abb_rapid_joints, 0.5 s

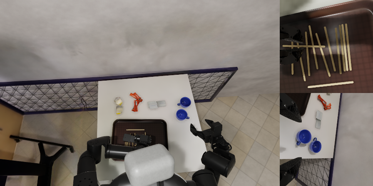R joints 18 -7 -29 -152 19 71 60, 377 -351 245, 79 19 -59, 24 -97 1, 92. L joints -46 17 -97 -111 138 -84 81, 266 1 31, 0 0 -100, 97 -26 0, 14. Camera 73 20 1316, 44 -1 -90, -4 -100 -1
T_ROB_R: MoveAbsJ [17.7,-7.2,-28.9,-152.4,18.7,70.7,60.2], vmax, fine, tool0;
T_ROB_R: g_MoveTo 92.4;
T_ROB_L: MoveAbsJ [-46.4,17.2,-96.7,-111.5,138.4,-84.2,80.7], vmax, fine, tool0;
T_ROB_L: g_MoveTo 13.6;

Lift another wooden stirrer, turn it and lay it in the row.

T_ROB_L: MoveAbsJ [-47.1,15.7,-97.0,-110.9,141.8,-87.2,78.0], vmax, fine, tool0;
T_ROB_L: g_MoveTo 14.6;
